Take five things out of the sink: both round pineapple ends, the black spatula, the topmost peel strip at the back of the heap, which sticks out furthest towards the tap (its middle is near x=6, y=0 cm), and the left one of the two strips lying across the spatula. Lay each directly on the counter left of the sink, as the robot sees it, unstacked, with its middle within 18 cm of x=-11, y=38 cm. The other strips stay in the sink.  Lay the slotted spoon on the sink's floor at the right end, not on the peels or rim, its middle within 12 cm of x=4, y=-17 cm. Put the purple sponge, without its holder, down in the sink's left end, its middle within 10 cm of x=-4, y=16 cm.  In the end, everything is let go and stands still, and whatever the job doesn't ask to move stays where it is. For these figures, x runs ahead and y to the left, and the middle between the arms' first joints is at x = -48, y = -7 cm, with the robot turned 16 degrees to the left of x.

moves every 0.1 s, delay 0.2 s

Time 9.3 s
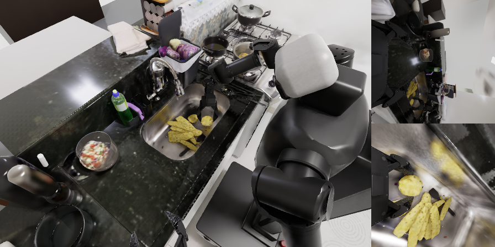C554 R534741422499591458400500502072e602633438 L471650276450527582586500552093e576667240

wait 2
R495497496499501501490e499500500
R482490484497503503490e497498500
R465479468495505506490e495495500
R453468452494506508490e494493501
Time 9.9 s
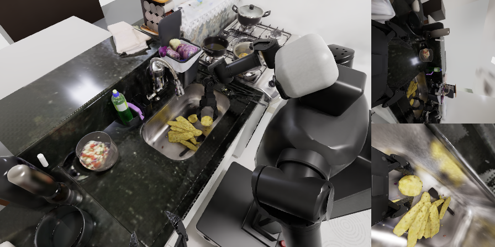C554 R532740421497590457400498504072e602632438 L471650276450527582586500552093e576667240

R448457439492506509490e493491501
R452449431491506509490e492489501
R461446429492506507490e493488502
R474445429493505505490e493488502
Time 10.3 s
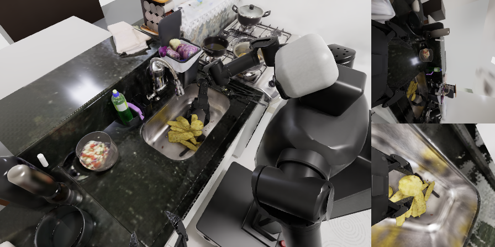C554 R512725400481584450402488517072e600629439 L471650276450527582586500552093e576667240

R486448432494503504490e494488502
R497454441496501503490e494489501
R505464452e495491501
R508473464e496493501
